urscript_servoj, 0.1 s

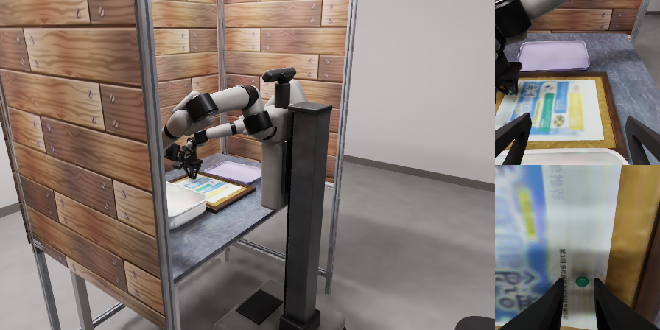R joints -50 4 -61 -67 -28 46 -75, 564 2 32, -1 -1 -100, 100 5 -1, 26. L joints -64 91 -84 -102 64 -36 -76, 353 225 262, 0 -95 -33, -100 0 0, 80. Torso joints 579. Base. Camera -770 1193 739, 59 -73 -34, -78 -63 0
servoj([-0.8711, 0.0773, -1.0611, -1.1671, -0.4896, 0.8078, -1.3033]) # right
rq_move(182) # right
servoj([-1.1189, 1.5960, -1.4721, -1.7763, 1.1094, -0.6261, -1.3241]) # left
rq_move(28) # left
set_torso([0.579])
set_base([0.000, 0.000, 0.0000])

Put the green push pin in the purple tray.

servoj([-0.8643, 0.0693, -1.0568, -1.1519, -0.4949, 0.7989, -1.2987]) # right
rq_move(183) # right
rq_move(31) # left
